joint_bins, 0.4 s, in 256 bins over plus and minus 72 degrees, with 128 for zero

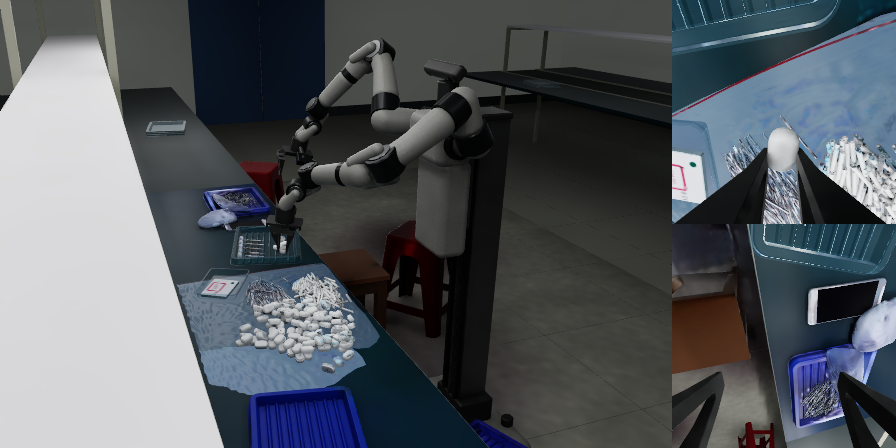R joints -9 137 -34 -119 17 -11 -27, 286 -532 189, 21 -13 -97, 97 -10 23, 84. L joints -61 3 -78 -81 -10 45 -62, 445 -114 88, 7 -7 -99, -91 41 -10, 20. Camera 928 1629 824, -33 -88 -34, -94 35 0

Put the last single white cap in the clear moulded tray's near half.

128 128 128 128 128 128 128 241 143 91 128 152 121 151 132 0
